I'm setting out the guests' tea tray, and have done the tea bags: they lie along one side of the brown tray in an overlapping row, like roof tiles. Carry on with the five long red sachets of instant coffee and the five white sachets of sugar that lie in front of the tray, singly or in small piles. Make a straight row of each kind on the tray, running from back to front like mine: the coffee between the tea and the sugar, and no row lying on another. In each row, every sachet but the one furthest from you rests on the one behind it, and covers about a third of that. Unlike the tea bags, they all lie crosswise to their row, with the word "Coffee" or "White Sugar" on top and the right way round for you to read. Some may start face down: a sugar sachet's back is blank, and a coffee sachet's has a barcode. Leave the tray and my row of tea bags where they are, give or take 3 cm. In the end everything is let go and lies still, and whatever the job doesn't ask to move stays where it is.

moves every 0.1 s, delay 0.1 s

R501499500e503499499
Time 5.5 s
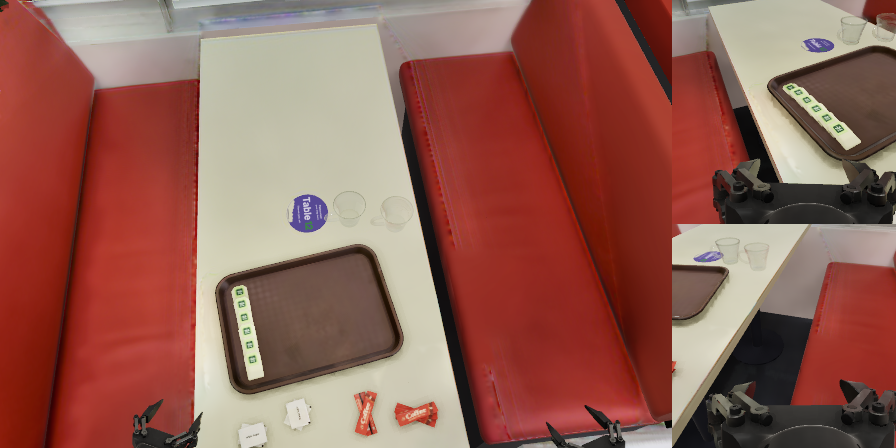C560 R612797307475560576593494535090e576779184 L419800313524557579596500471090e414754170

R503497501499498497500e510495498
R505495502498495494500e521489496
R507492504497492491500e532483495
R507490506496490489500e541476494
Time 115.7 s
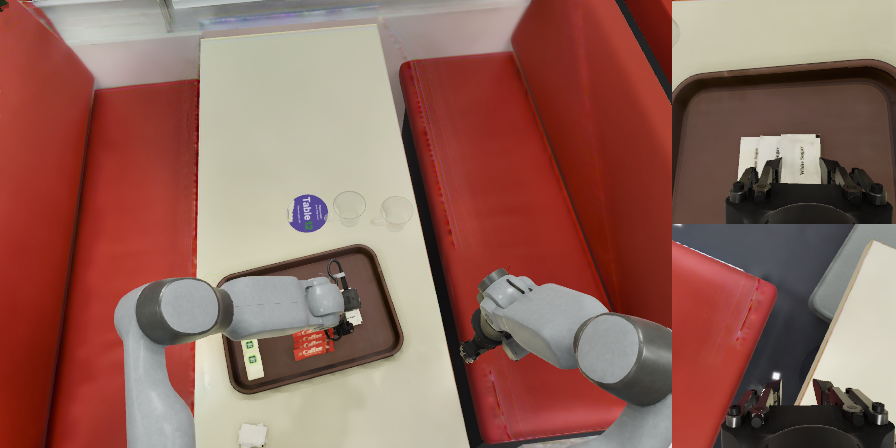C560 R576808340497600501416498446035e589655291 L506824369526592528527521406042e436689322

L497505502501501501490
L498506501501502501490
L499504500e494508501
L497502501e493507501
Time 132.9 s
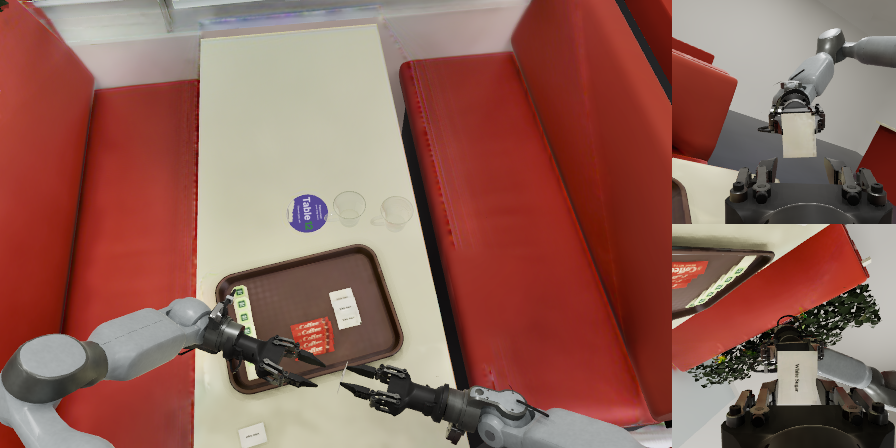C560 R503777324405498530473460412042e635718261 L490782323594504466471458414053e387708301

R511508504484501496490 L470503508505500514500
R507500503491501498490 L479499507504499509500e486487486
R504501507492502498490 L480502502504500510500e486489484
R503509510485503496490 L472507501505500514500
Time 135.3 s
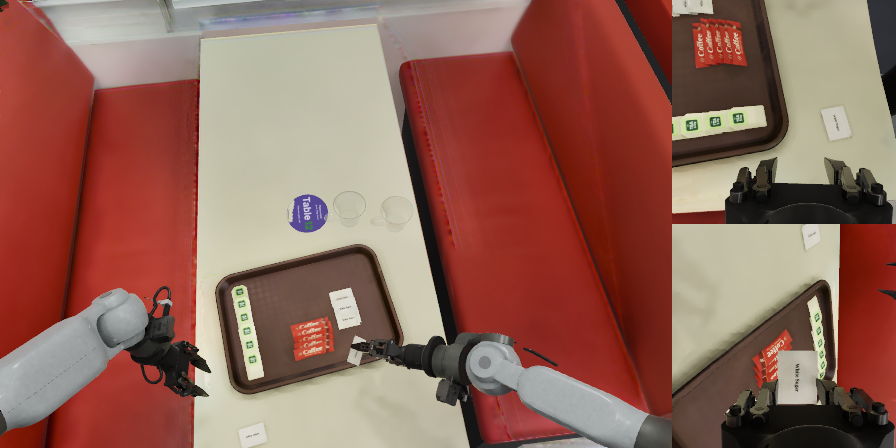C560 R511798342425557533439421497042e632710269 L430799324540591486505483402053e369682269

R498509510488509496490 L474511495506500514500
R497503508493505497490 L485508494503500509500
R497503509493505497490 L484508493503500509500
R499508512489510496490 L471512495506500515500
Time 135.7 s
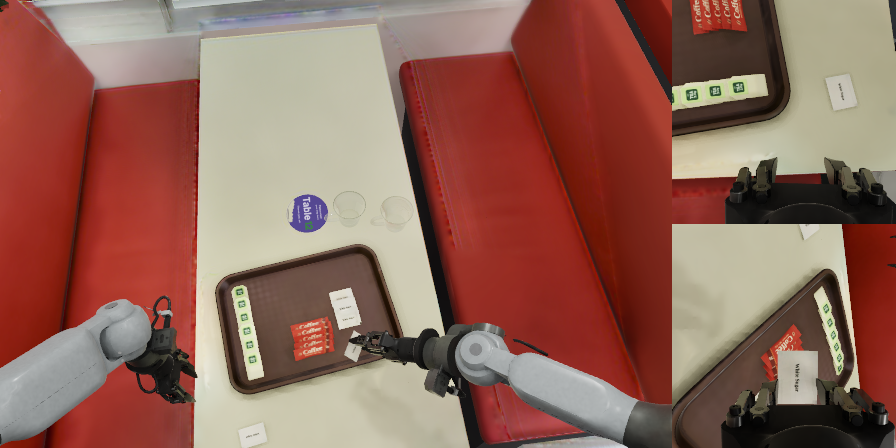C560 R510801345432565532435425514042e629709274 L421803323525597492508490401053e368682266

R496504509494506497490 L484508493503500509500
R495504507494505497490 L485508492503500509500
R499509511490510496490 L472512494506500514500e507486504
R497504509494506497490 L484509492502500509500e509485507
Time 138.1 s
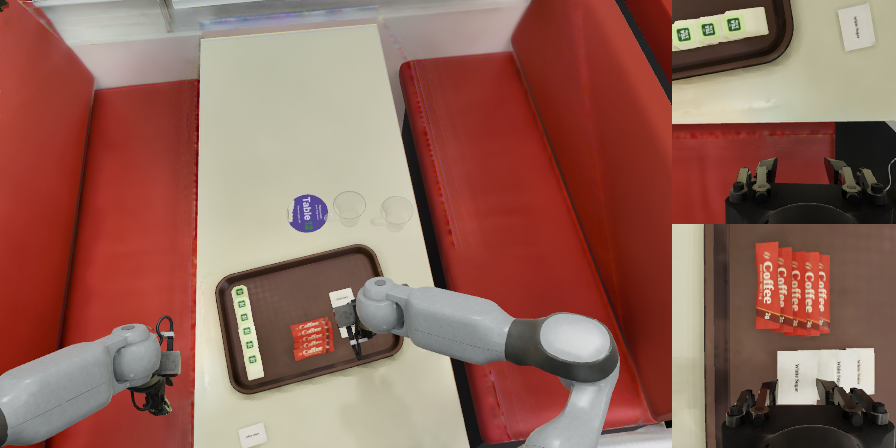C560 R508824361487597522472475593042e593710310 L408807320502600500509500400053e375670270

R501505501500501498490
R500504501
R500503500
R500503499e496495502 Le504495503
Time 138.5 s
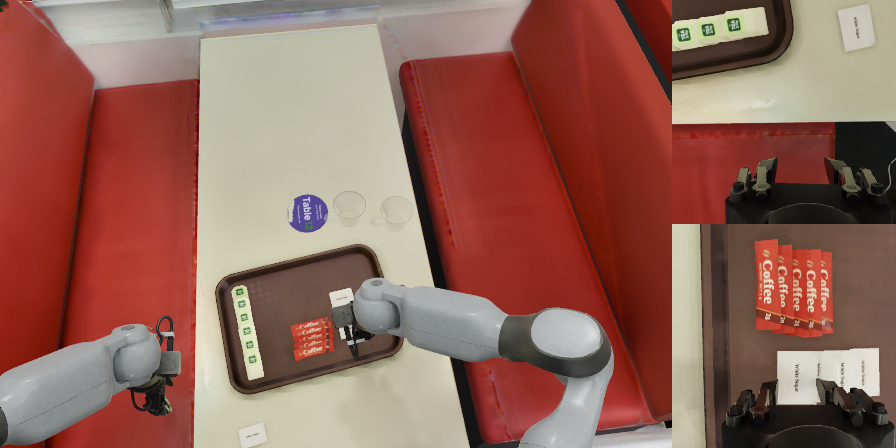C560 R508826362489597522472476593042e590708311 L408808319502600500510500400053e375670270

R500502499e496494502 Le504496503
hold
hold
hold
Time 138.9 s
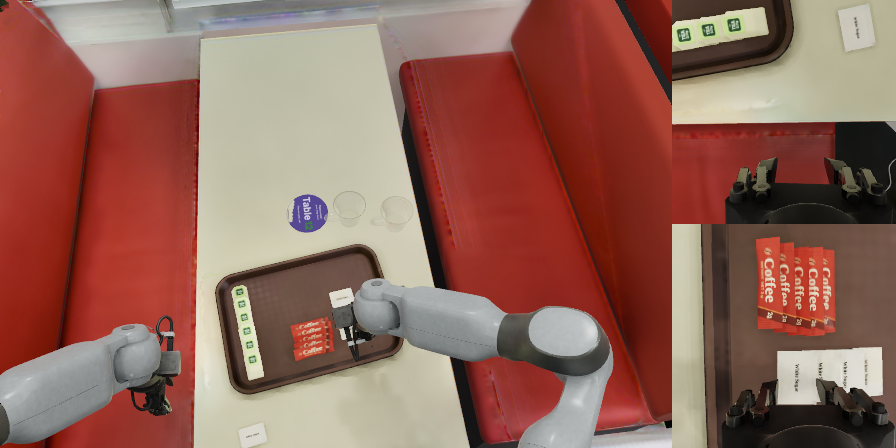C560 R508827361489597521473476593042e590707312 L408807320502600500509500400053e376669271

hold
R499500499500501500514
R499500500500501500512
R498500499500500500510
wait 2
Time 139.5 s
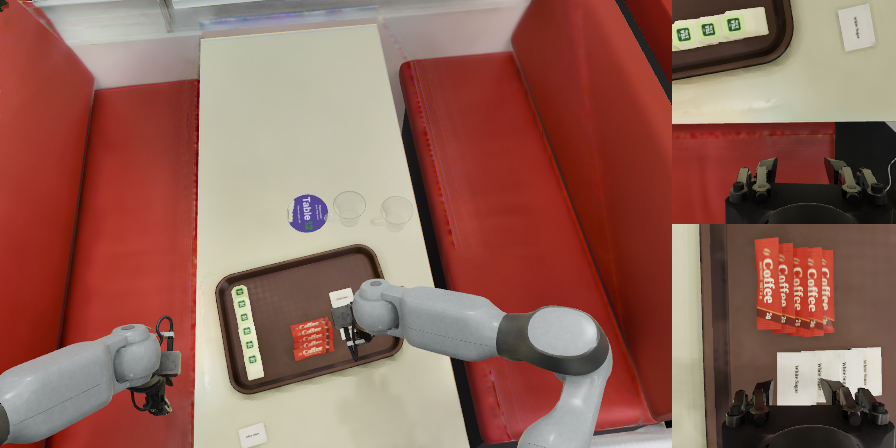C560 R508826361489597522473476593052e589707312 L408808319502600500510500400053e376669271

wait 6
R501492500 L514502495500499502500
R501484500498500499500 L527503489499497504500
R501477502e493474501 L536503484498497503500
R500482506e491474502 L525502490e520490523
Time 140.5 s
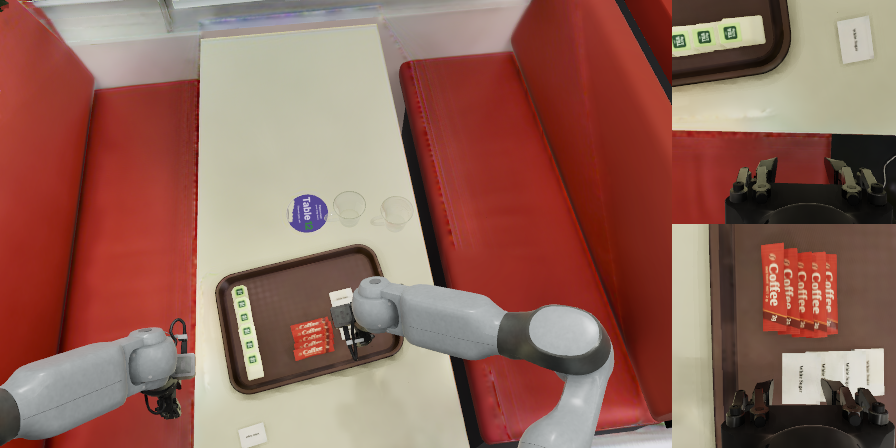C560 R508823360490598519473479594052e589704312 L415808317498600500514500401053e379669276

R513485503500499498500 L525503489499499502500e526488527
R523484498498499497500 L526504487499497506500
R529481499498501498500 L535505483498497505500
R521486501e504475493 L524503490e539486528
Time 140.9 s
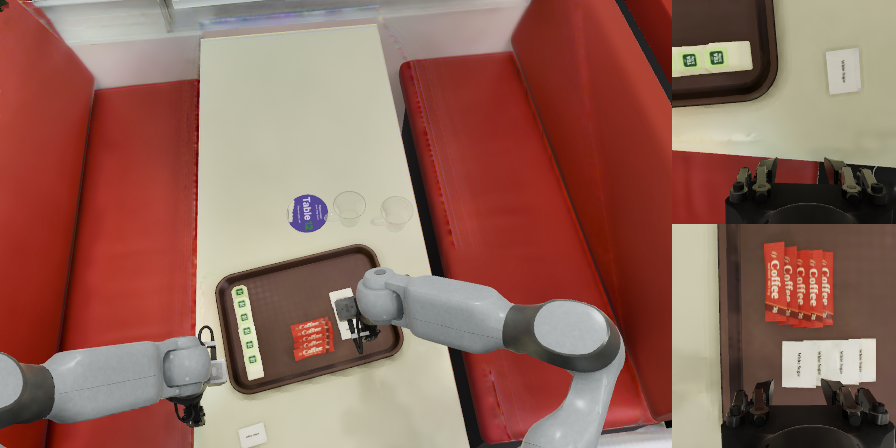C560 R513817359491598517472481594052e589695311 L426809313493600498519500402053e389666287

R524491500499500499500e503475493 L521504490500499503500
R531491498499499497500 L526506487500497504500
R536491497498501497500 L534507483498498504500e555495531
R525494498 L522504490499499503500e547492521
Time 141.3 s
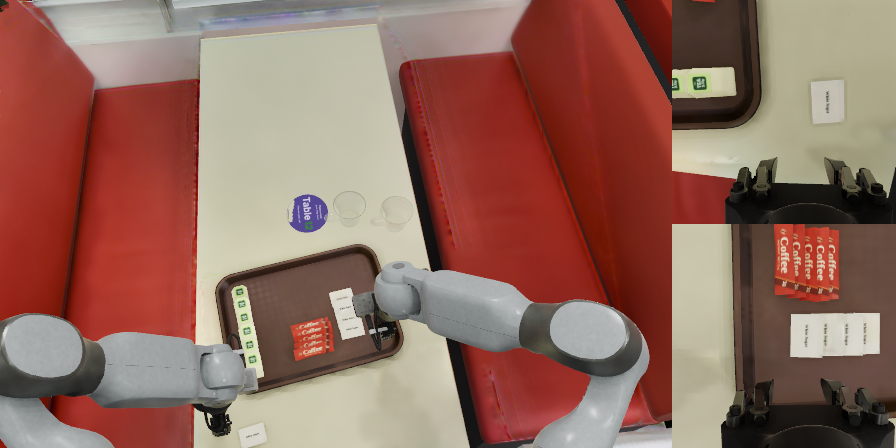C560 R522813358493599514472484595052e592688307 L437811308488599497524500403053e404663299

R526495499499501499500e505484491 L520508492500499503500
R531495496498500498500e506481489 L525513489499496505500
R539493498498500497500 L532516487498497505500e556512525
R524495499 L521510494e550499513
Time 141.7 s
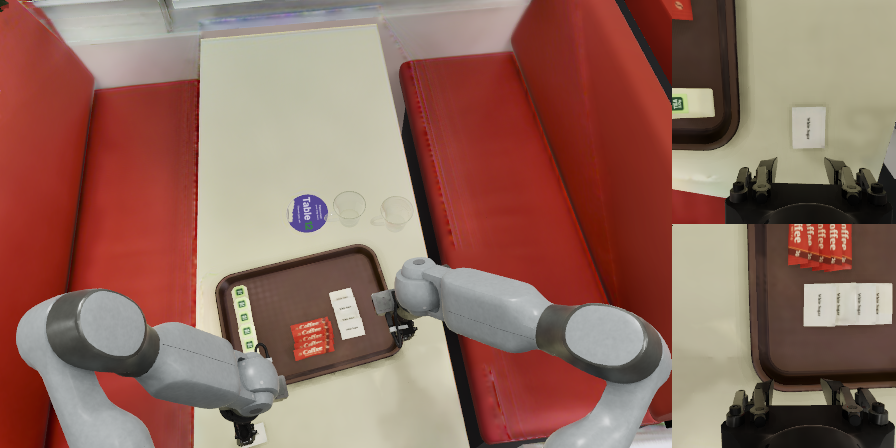C560 R533811357495599511471488595052e596683303 L447815304482598495529500404053e421665308

R526496498499501499500 L506503500
R533496495498500498500
R538496496498501498500e511489487 Le514493498
R537496496498501498500e510489487 Le516492498
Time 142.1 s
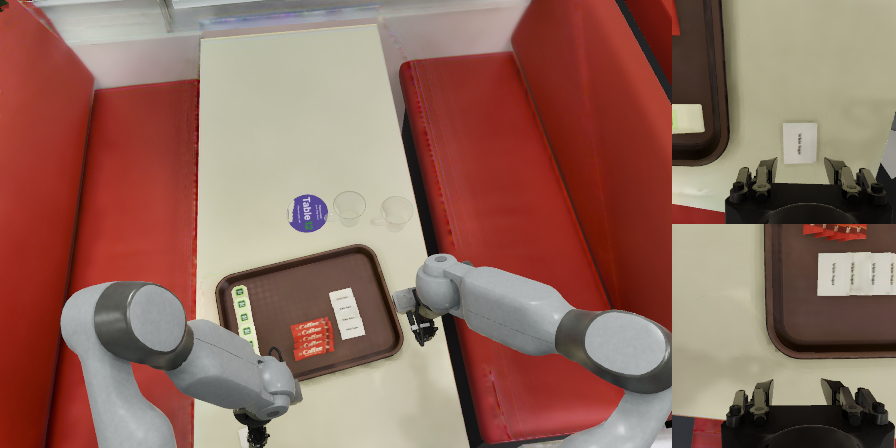C560 R544810355497600508471491595052e601680299 L451817303481598494529500404053e432664311

R539495495498501497500
R536496496498501498500
R523497499
R520498500499501499500
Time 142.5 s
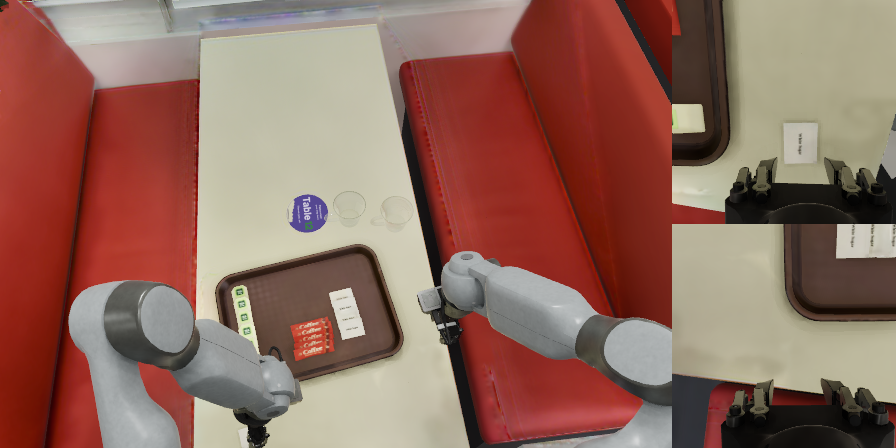C560 R557809353500600505471495595052e604677295 L451817303481598495529500404053e435663311

R519498499
R520498499 Le508497499
R516498499499501499500 Le507497499
R513498499
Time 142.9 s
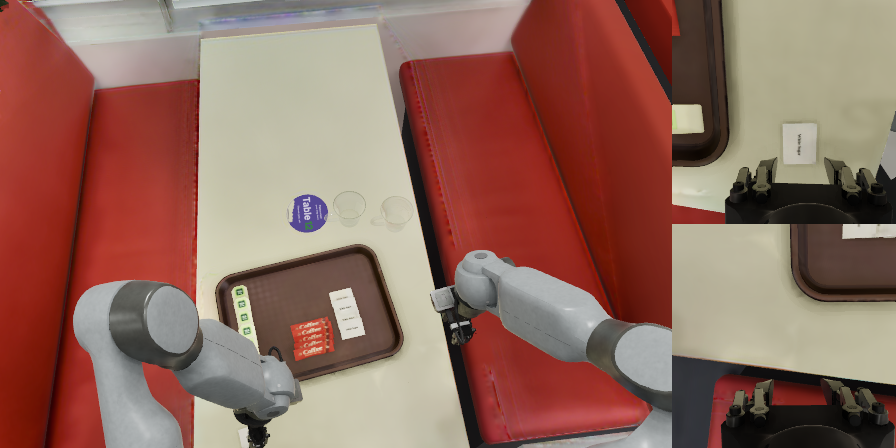C560 R563809352500600504471497596052e607677293 L451817303481598494529500404053e436662311

R511498501
R510498500
R509498500
R508498500499500499500
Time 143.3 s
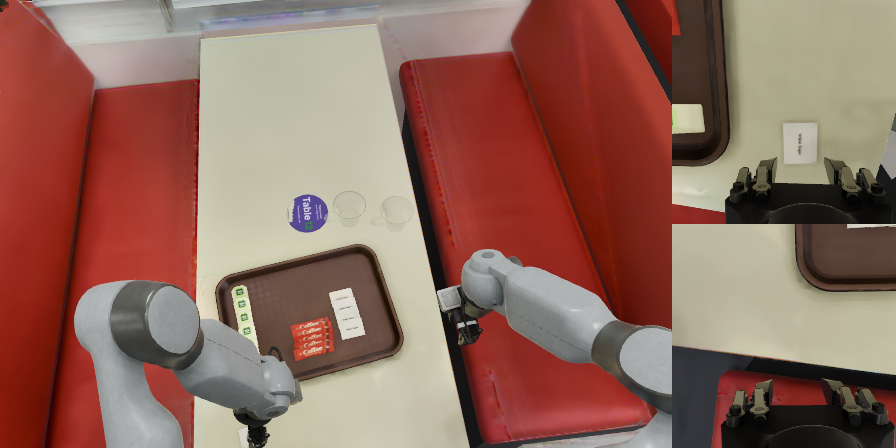C560 R566808352501600503471497596052e608677292 L451817303481598495529500404053e437662311

R508499500
R508499501
R507499500
R505499500
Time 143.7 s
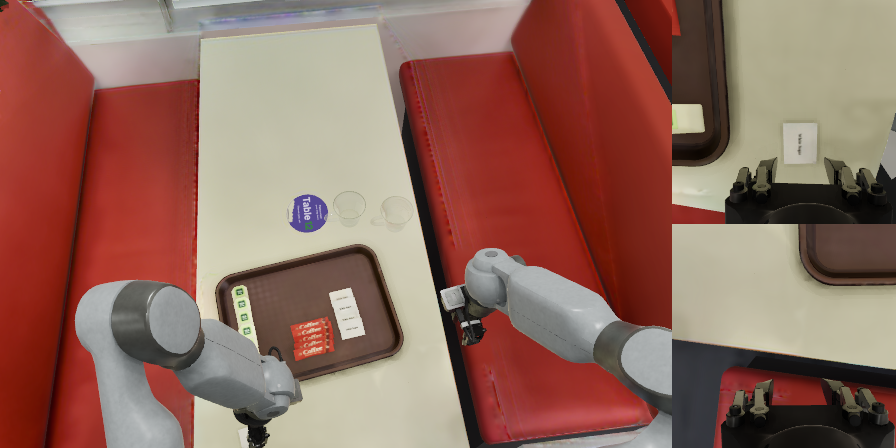C560 R568808351502600502471498596052e608677291 L451817303481598494529500404053e437662311

R503499501
R502499501
R502499501
R502499501
R502499501
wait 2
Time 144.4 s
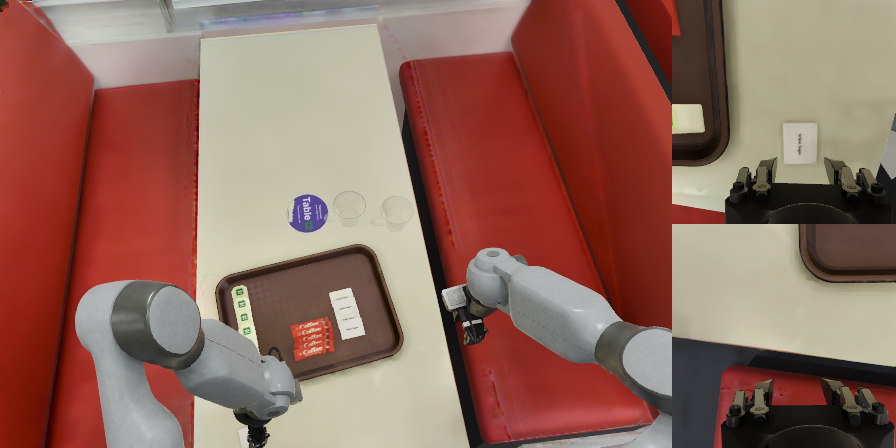C560 R569808351502600502471498596052e608677291 L451817303481598494529500404053e437663311

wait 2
L500509500
L500517500
L500518498
L500514499
L500508500
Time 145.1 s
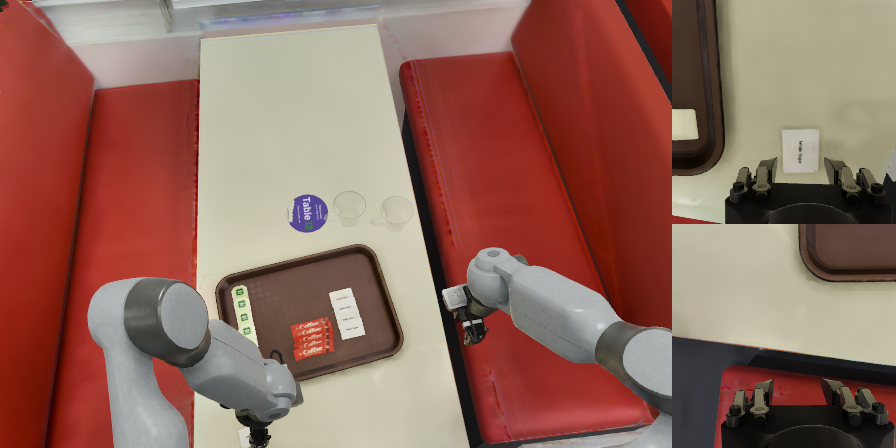C560 R569808351502600502471498596052e608677291 L451822303481598495529500404053e438667314

L500507500e494509504
L500507500e494510504
L501507499
L501506500
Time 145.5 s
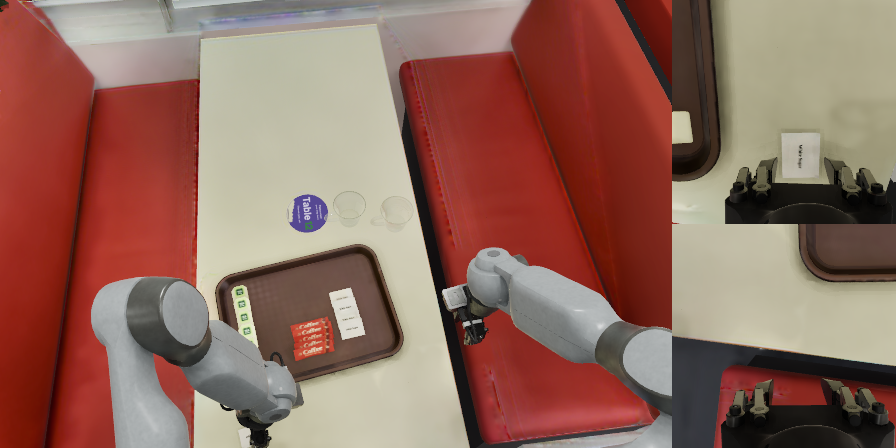C560 R569808351502600502471498596052e608677291 L451825303481598494529500404053e438671315

L501506500
L501506500
L500506500
L500504500
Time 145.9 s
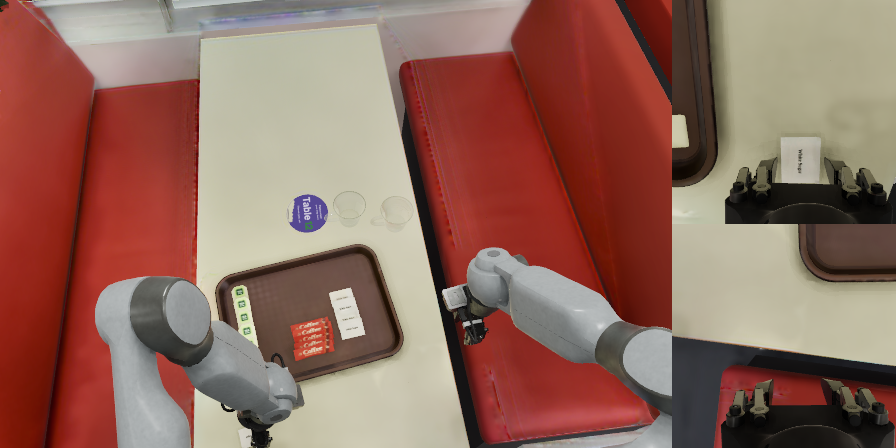C560 R569808351502600502471498596052e608677291 L451827303481598494529500404053e438673316

L500502500501500500481
L500501501501500500481
L500501500500501500487
L500501500500501500492
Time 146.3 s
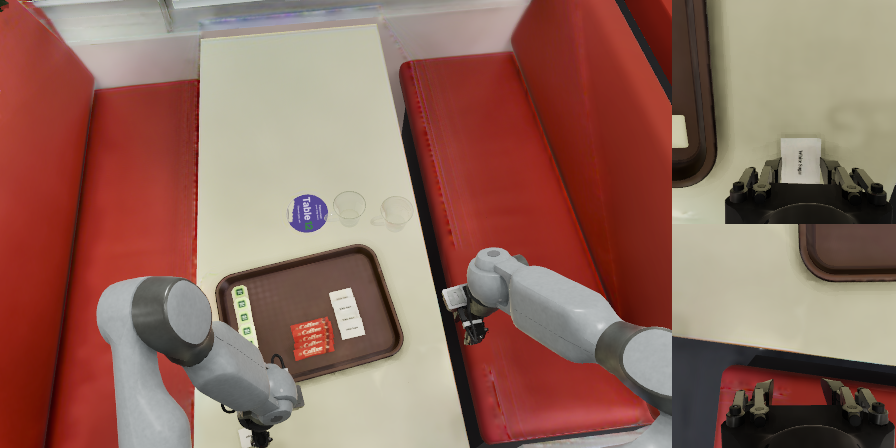C560 R569808351502600502471498596052e608677291 L451828303481598495529501404043e438673317

L500501500500500500492
L500501500500500500492
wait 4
L500487500499507498460
L500473500499513497490
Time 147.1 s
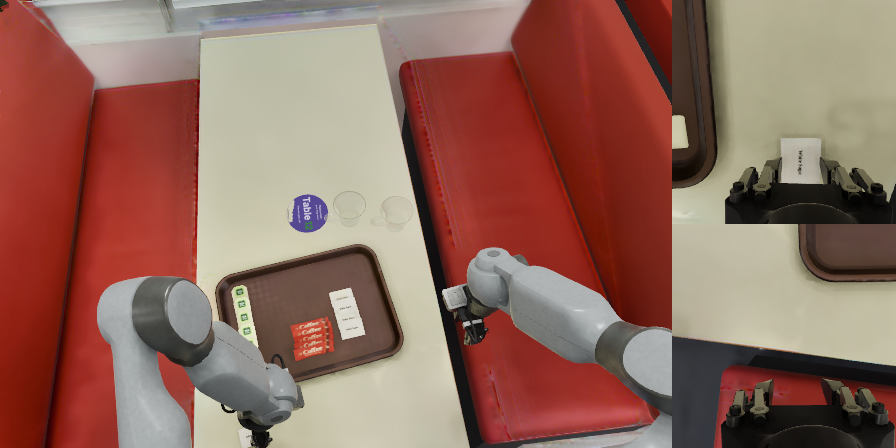C560 R569808351502600502471498596052e608677291 L451827303482598495527500404042e438672316

L503474503499516498490
L506483504498518498490
L511489508498519497490
L513491510499519497490
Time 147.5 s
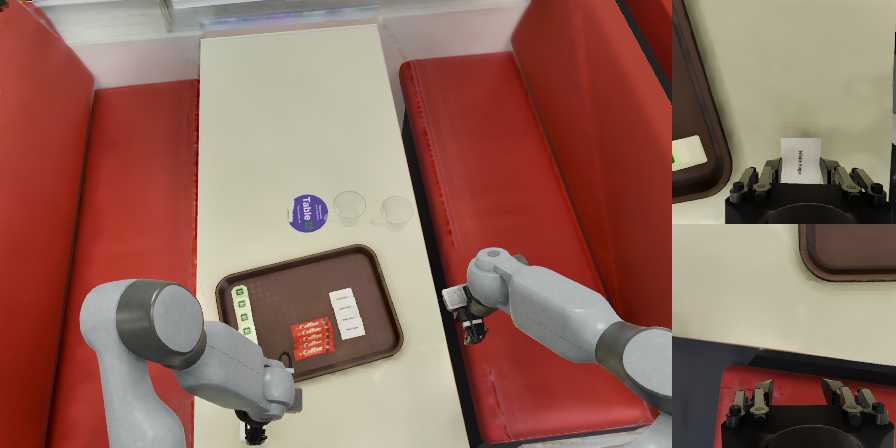C560 R569808351502600502471498596052e608677291 L453819305484599497502497400042e438663311

L514493512500519497490
L514494513499519497490e498497498
L514495513499519498490e493501500
L516496513500518497490
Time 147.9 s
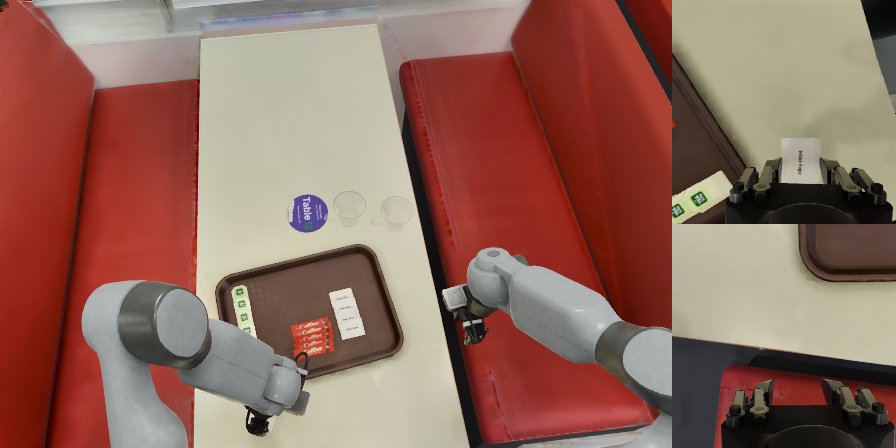C560 R569808351502600502471498596052e608677291 L458816310487599499473496404042e440660310

L516497512500518497490
L515497513500519498490e495502501
L515497514500519499490e488506503
L516498512500518498490
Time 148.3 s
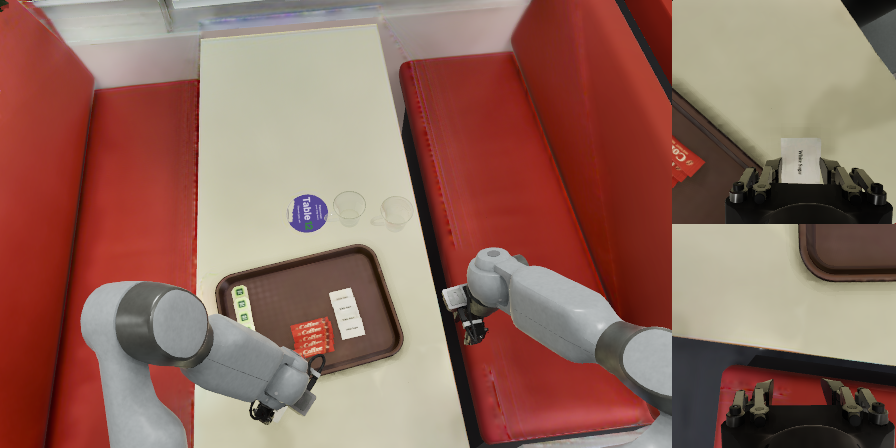C560 R569808351502600502471498596052e608677291 L464814316490600502447496415042e440660309

L517498512500519497490
L514498513501519498490e491505503
L513498514501518499490e484510505
L517499511500518498490
